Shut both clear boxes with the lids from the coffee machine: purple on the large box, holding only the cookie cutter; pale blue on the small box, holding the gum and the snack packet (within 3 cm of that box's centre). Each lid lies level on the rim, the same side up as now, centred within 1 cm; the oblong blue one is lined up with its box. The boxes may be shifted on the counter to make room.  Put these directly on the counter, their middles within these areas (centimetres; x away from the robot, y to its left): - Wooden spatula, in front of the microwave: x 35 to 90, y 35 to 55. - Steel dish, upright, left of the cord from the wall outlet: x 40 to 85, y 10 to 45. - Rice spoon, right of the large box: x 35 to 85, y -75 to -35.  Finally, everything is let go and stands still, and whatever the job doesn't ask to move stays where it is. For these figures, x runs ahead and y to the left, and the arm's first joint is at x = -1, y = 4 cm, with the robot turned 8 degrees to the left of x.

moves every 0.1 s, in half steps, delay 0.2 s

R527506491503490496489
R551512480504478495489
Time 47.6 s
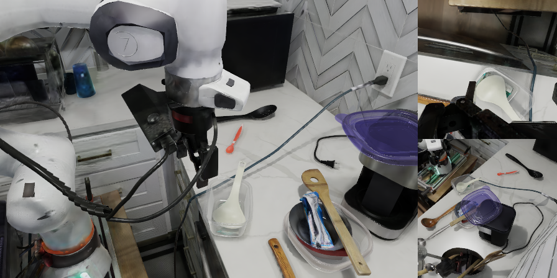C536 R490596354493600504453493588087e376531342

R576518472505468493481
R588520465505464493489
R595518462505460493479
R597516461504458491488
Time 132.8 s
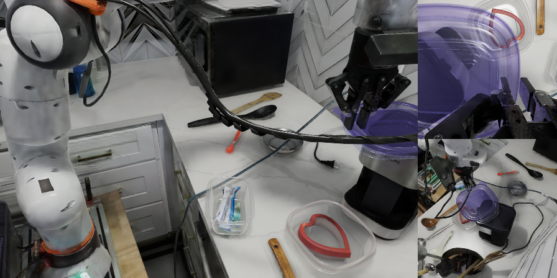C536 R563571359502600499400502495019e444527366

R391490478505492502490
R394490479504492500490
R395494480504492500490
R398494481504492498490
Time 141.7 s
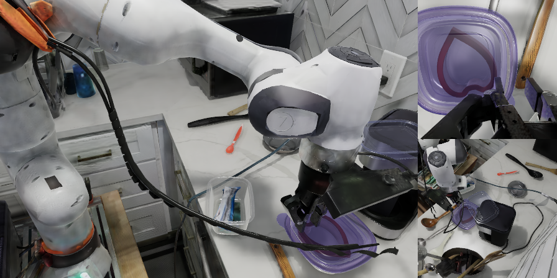C536 R548617343500600500406500465032e432522356

R475400517497518504500
R479402516496518502500
R482402516496520502500
R488404515496520502500
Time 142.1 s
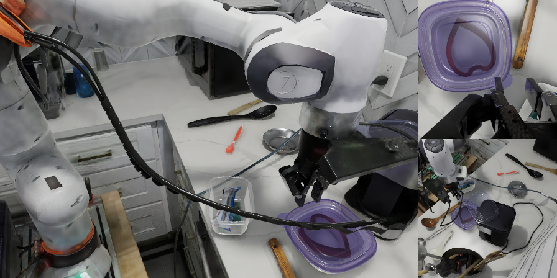C536 R547603347501600501404501471032e427521353

R492404515496518505500
R504410516496516505500
R515414519496516505500
R534424525496514505500
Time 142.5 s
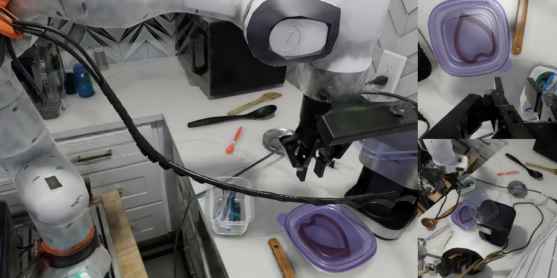C536 R547590350501600501403501477032e426521352

R550434530496514505500
R565446534494514505500
R573454532492516506500
R576462528492518506500
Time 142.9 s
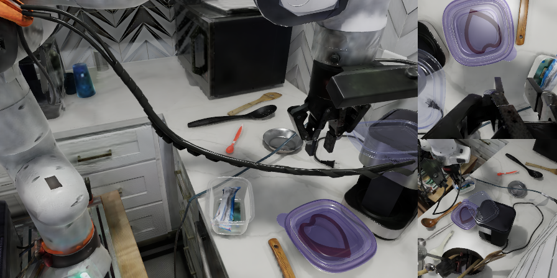C536 R552579355502600503402503481032e431522357

R573468523492516506500
R560472516492516506500
R551476512492514506500
R540478508493512504500
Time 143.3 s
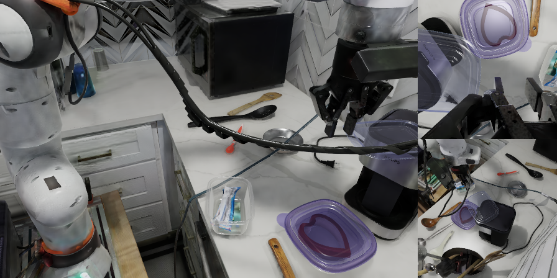C536 R562575360501600503401502487032e442525365

R533478507493510504500
R526480507495508503500
R518482504496508505500
R515484503496508505500
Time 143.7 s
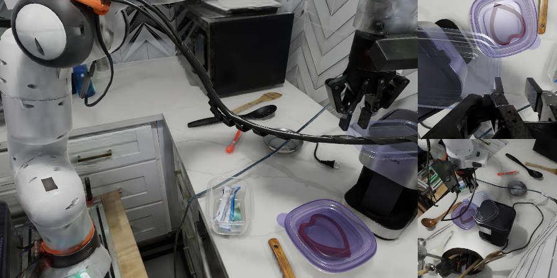C536 R568573362501600501401501490032e450529370

R515486503496508505500
R516486505495508503500
R514488506495506503500
R511490508495506503500
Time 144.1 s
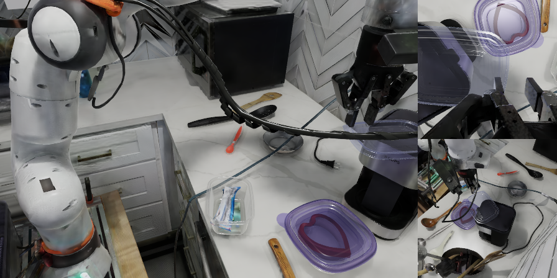C536 R570572363501600501400501491032e454531371

R505490506497506504500
R502492504497506504500
R498492501497506504500
R496492502497506504500
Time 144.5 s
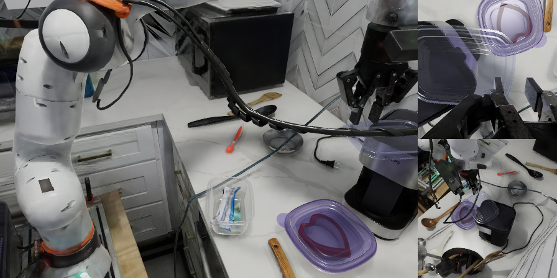C536 R572571363501600501400501491032e456533372

R495494503497506504500
R497494504496506502500
hold
hold
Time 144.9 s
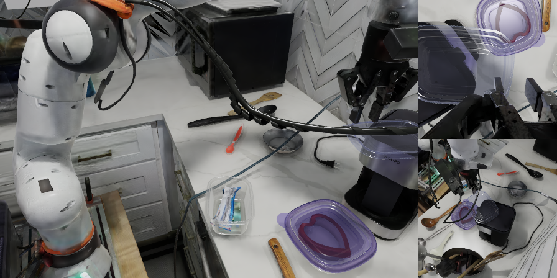C536 R571571363500600500400500493032e457534372

hold
hold
hold
hold
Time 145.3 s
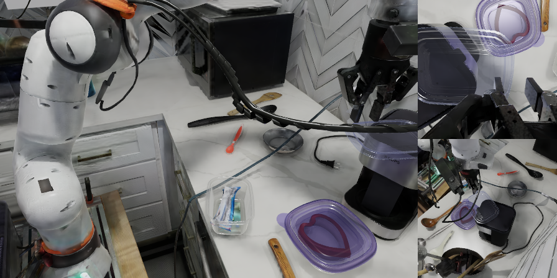C536 R572571363500600499400499494032e458534372

hold
hold
hold
hold
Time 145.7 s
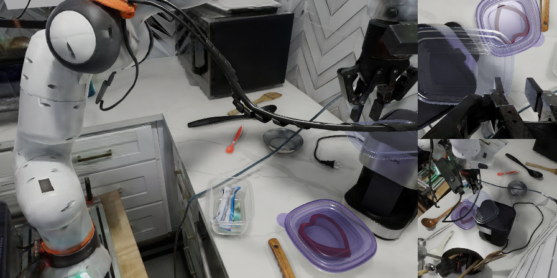C536 R572570364500600499400500494032e457534373

hold
R496514502502504499500
R498526505502508499500
R497536506502510499500
R498540505502508499500
R497538504501508497500
R496532502503506496500
